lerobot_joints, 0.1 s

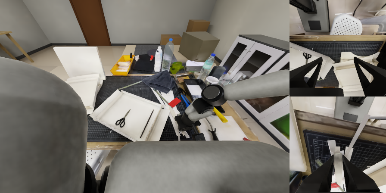R joints -93 54 -114 -119 -48 -29 -40, 280 -141 17, 0 0 -100, -19 98 0, 23. L joints -63 119 -67 -128 -89 -66 3, 226 408 155, 1 0 -100, 0 100 0, 89. Torso joints 554. Base. Camera 64 61 488, 70 0 -71, 0 -100 0
{"right_j1.pos": -92.5, "right_j2.pos": 53.9, "right_j3.pos": -114.1, "right_j4.pos": -119.2, "right_j5.pos": -47.8, "right_j6.pos": -28.8, "right_j7.pos": -40.1, "right_grip.pos": 26, "left_j1.pos": -63.4, "left_j2.pos": 118.7, "left_j3.pos": -66.9, "left_j4.pos": -127.9, "left_j5.pos": -89.5, "left_j6.pos": -66.5, "left_j7.pos": 3.1, "left_grip.pos": 99, "t1.pos": 553.5, "forward.pos": 0.0, "left.pos": 0.0, "turn_left.pos": 0.0}

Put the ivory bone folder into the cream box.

{"right_j1.pos": -98.2, "right_j2.pos": 56.9, "right_j3.pos": -113.0, "right_j4.pos": -122.1, "right_j5.pos": -42.7, "right_j6.pos": -33.7, "right_j7.pos": -41.5, "right_grip.pos": 21, "left_j1.pos": -63.4, "left_j2.pos": 118.7, "left_j3.pos": -66.9, "left_j4.pos": -127.9, "left_j5.pos": -89.5, "left_j6.pos": -66.5, "left_j7.pos": 3.1, "left_grip.pos": 99, "t1.pos": 553.5, "forward.pos": 0.0, "left.pos": 0.0, "turn_left.pos": 0.0}
